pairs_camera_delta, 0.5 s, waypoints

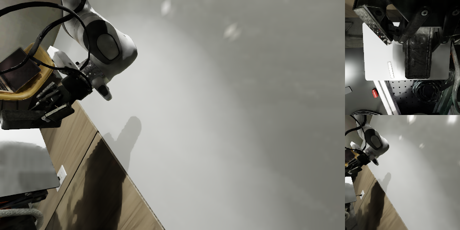R -381 6 466, -73 66 -20, 65 56 -52, 49. Camera 511, 53 -81 -24

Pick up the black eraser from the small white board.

position x=-53 y=+50 z=+12 rotation rx=-6.1 ry=-4.9 rz=+4.6 grip=-40
